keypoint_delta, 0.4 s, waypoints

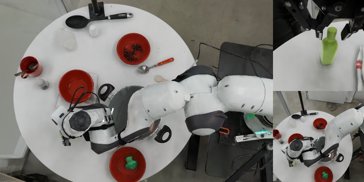R -303 1330 101, -37 93 -3, -7 0 100, 49. Camera 1437, 1 98 21, 100 -1 0

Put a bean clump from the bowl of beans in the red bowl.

R521452514512502480499500515
